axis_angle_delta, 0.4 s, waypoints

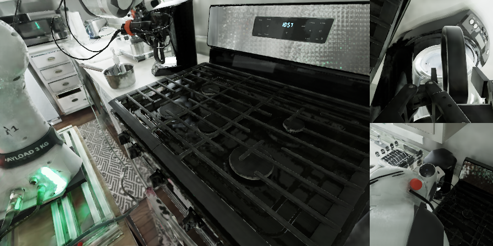R 563 305 152, 40 22 -89, -50 87 -1, 50. Camera 128 -504 367, 43 67 -60, 78 -61 -12

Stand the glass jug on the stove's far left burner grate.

position: 0.8 0.1 -0.4; rotation: -0.06 -1.00 -0.01 1.2; gripper: 0.1
